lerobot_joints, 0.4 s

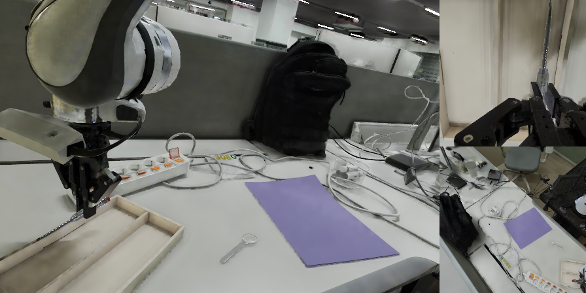R joints 16 33 16 -117 -17 149 95, 497 313 66, -1 -1 -100, 79 62 -1, 14. Camera 75 327 366, 80 -49 -36, -45 -87 18
{"j1.pos": 15.9, "j2.pos": 33.4, "j3.pos": 15.8, "j4.pos": -116.9, "j5.pos": -16.5, "j6.pos": 148.6, "j7.pos": 94.6, "grip.pos": 16}

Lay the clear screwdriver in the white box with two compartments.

{"j1.pos": 17.1, "j2.pos": 36.1, "j3.pos": 14.4, "j4.pos": -116.4, "j5.pos": -17.4, "j6.pos": 151.0, "j7.pos": 95.4, "grip.pos": 0}
